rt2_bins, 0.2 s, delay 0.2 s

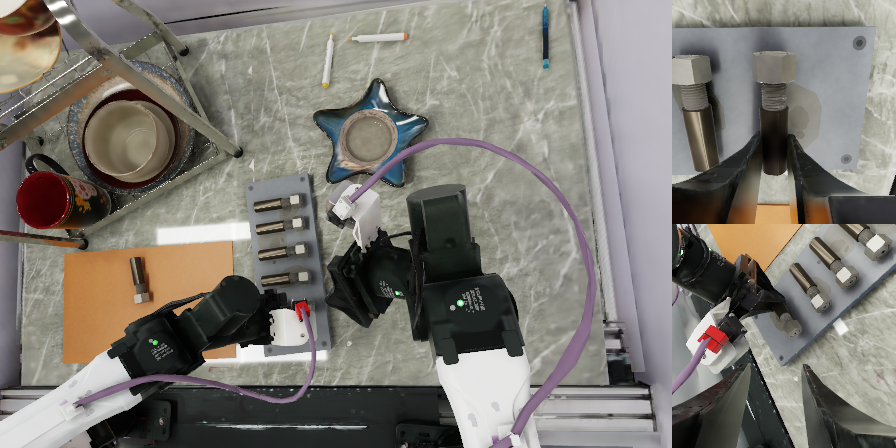R 274 -122 182, 5 85 -53, 70 -41 -58, 43. L 211 0 45, 5 -52 -86, -99 -15 4, 20. Camera 304 -194 707, 10 15 -98, 3 -99 -14

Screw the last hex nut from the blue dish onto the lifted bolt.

0 128 128 129 129 127 128 128 128 128 128 128 128 128 255
